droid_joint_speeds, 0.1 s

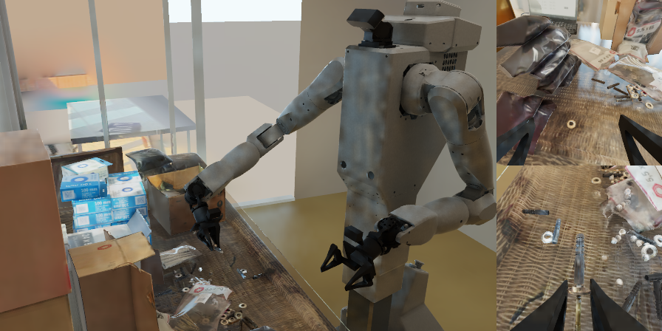R joints -16 -47 33 79 -10 3 67, 531 -256 67, 4 75 -66, 100 -4 2, 24. L joints -31 3 2 -126 5 26 1, 444 234 185, 93 -3 -36, -2 -100 3, 89. Torso joints -172. Base. Head -24 52. Camera 1202 946 867, -53 -78 -34, -83 56 0

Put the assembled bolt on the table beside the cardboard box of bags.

[0.39, -0.07, -0.30, 0.37, -0.24, -0.29, -0.50, 0.80, 0.00, 0.00, 0.00, 0.00, 0.00, 0.00, 0.00, 0.01, 0.000, 0.000, 0.000, 0.00, 0.00, 0.00]
